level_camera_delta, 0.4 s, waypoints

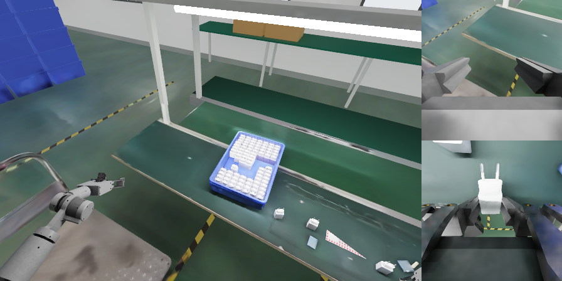R 704 894 147, -6 99 -13, 89 -1 -46, 36. L -471 795 587, 1 67 74, 100 0 -2, 74. Base. Camera 956, 0 68 74, 100 0 0

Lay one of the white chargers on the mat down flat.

R505508502472504516490 L500500500 B500500501
